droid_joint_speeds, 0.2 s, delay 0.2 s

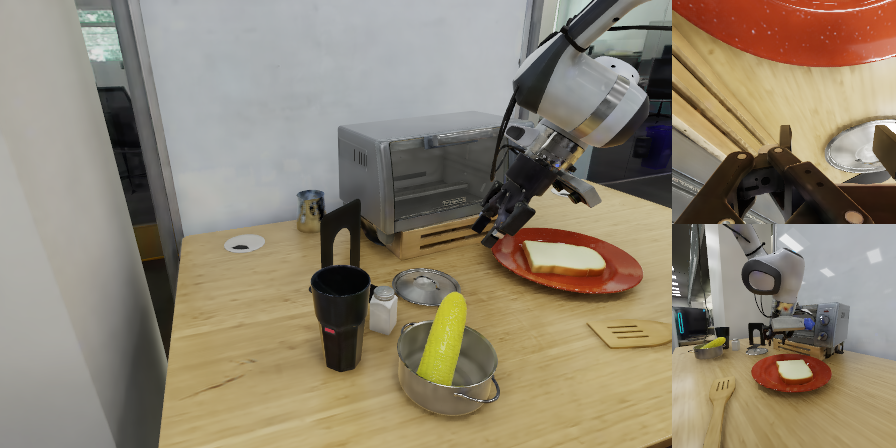R joints -21 23 2 -119 53 146 -108, 615 -148 69, 36 35 -86, -69 73 0, 63. Camera 308 528 407, 66 -63 -41, -70 -72 -3

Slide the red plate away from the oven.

[-0.04, 0.25, 0.05, 0.06, 0.21, 0.13, -0.26, 0.29]
